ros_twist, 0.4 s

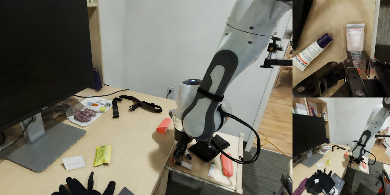R 471 -200 -52, 0 1 -100, -15 99 1, 20. Camera 262 384 536, 49 -74 -46, -82 -57 5

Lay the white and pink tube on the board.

twist: {linear: {x: 0.000, y: 0.000, z: 0.002}, angular: {x: 0.00, y: 0.00, z: 0.00}}
gripper: {position: 0.031}
